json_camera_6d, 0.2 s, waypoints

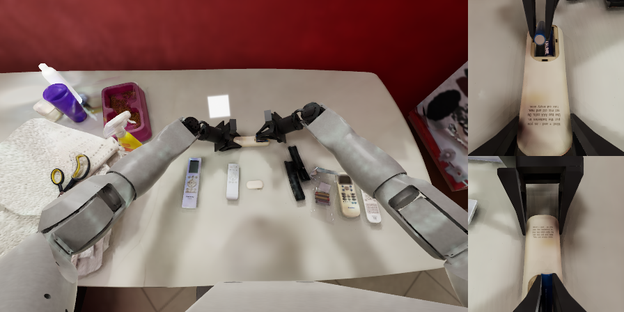R 98 -79 883, -80 27 54, -4 -92 40, 9. L 16 -58 913, 82 18 54, 5 92 -39, 44. Base. Head 0 64. Camera 810, 0 -43 -90
{"right": {"position": [0.098, -0.079, 0.883], "rotation": [-0.600, -0.296, -0.743, -0.040, -0.917, 0.398], "gripper": 0.009}, "left": {"position": [0.016, -0.058, 0.913], "rotation": [0.567, -0.345, -0.748, 0.047, 0.920, -0.388], "gripper": 0.044}, "base": [0.000, 0.000, 0.000], "head": [0.000, 1.126]}

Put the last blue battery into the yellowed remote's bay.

{"right": {"position": [0.098, -0.076, 0.887], "rotation": [-0.601, -0.299, -0.741, -0.040, -0.915, 0.401], "gripper": 0.000}, "left": {"position": [0.017, -0.058, 0.913], "rotation": [0.567, -0.345, -0.749, 0.047, 0.920, -0.388], "gripper": 0.000}, "base": [0.000, 0.000, 0.001], "head": [0.000, 1.127]}
